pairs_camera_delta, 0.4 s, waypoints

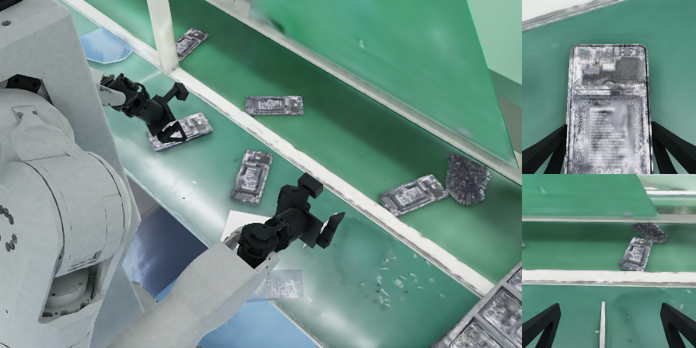R 128 63 1031, 65 -32 69, 73 53 -43, 89. L -223 -120 1330, 50 33 80, 46 69 -57, 75. Camera 997, 0 -62 -78

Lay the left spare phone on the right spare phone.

R: position x=+0 y=-3 z=-1 grip=-1 | L: position x=+0 y=-2 z=+6 rotation rx=+0.7 ry=-0.5 rz=+0.1 grip=-21
